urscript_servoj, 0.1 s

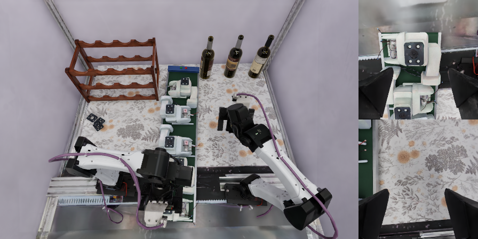R joints 32 59 58 -45 23 23, 258 -205 217, 76 0 -65, 1 -100 0, 87. L joints -95 87 90 -91 35 83, -90 62 230, -56 1 -83, 0 100 1, 87. Camera -166 -5 987, 48 4 -88, 7 -100 0
servoj([0.5573, 1.0341, 1.0140, -0.7846, 0.4096, 0.3933]) # right
rq_move(0) # right
servoj([-1.6565, 1.5136, 1.5781, -1.5913, 0.6099, 1.4556]) # left
rq_move(1) # left

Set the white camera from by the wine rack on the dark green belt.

halt
